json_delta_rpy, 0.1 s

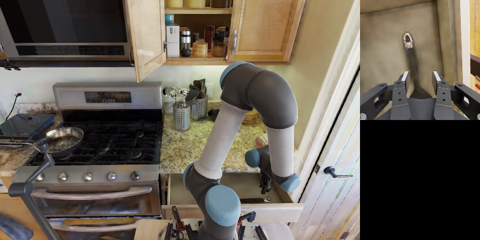R 281 -286 -33, -1 4 -100, -99 16 1, 37. Camera -446 150 820, 86 -1 -52, -1 -100 0

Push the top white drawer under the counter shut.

{"arm": {"position": {"x": -14.4, "y": -7.9, "z": 3.1}, "rotation": {"roll": 1.6, "pitch": 0.2, "yaw": -7.5}, "grip": 0.22}}
